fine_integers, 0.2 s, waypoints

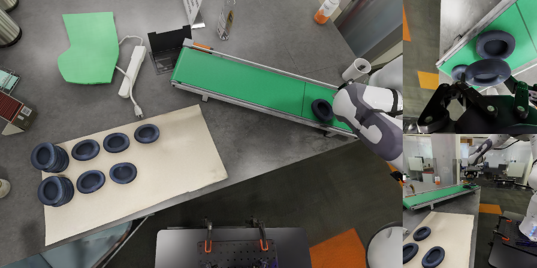R 625 -404 182, 19 -29 -94, 85 52 1, 77. Camera 291 202 818, 32 -9 -94, -1 -100 9
62481,-40429,18227,13791,24580,-2397,7668

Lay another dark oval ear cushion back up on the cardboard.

60809,-31457,19021,11618,28294,-569,3712
